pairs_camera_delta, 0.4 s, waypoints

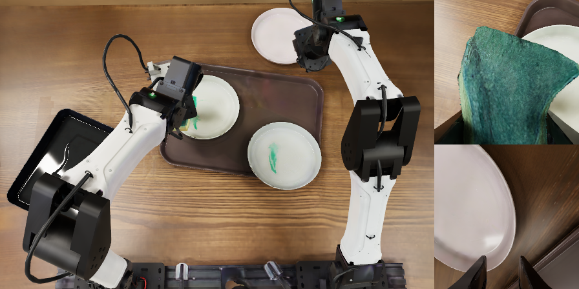R 218 -234 950, -10 -5 99, 34 94 9, 24. L -106 -93 856, -11 -17 98, 96 -27 6, 52. Camera 904, 0 -31 -95

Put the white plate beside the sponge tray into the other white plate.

R: position x=-45 y=+7 z=-42 rotation rx=+4.2 ry=-6.5 rz=-21.8 | L: grip=-41
